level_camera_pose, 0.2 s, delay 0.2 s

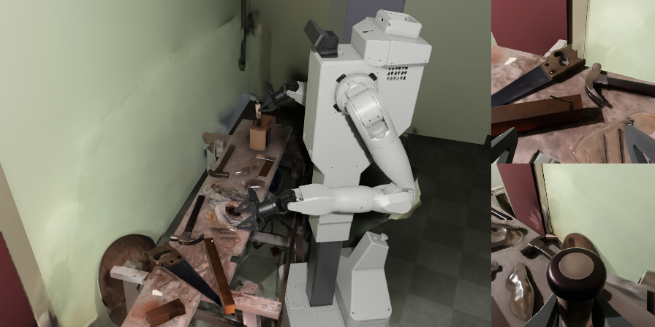R 68 1093 2093, -84 35 -41, -43 1 90, 26. L -28 1170 1335, -93 36 -9, -9 0 100, 89. Camera 1328, 0 56 83, 100 0 0
R517773773416535459457501590026 L493792584407536491491500600089

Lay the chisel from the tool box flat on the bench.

R517772773416534458456501590000
